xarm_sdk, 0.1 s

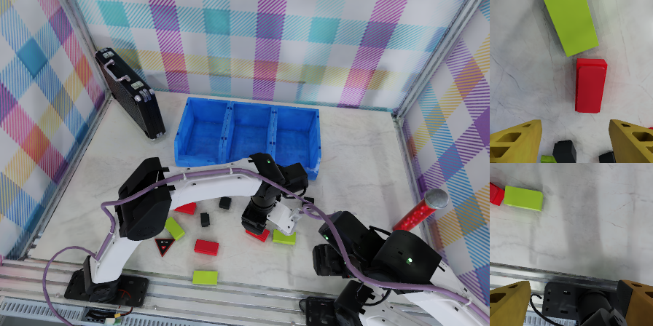R 94 -250 162, 33 5 -94, 15 -99 0, 71. L 213 -69 78, 6 0 -100, -92 38 -5, 56. Camera -128 -44 833, 57 4 -82, 10 -99 2
right.set_servo_cartesian([93.6, -249.6, 161.7, -179.9, -19.4, 8.6])
right.set_gripper_position(642)
left.set_servo_cartesian([213.2, -68.6, 77.6, -176.9, 1.1, -112.1])
left.set_gripper_position(505)

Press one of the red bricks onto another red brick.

right.set_servo_cartesian([93.6, -249.5, 161.9, -179.9, -19.4, 8.6])
right.set_gripper_position(632)
left.set_servo_cartesian([204.7, -67.9, 61.6, -179.6, 0.2, -113.6])
left.set_gripper_position(498)
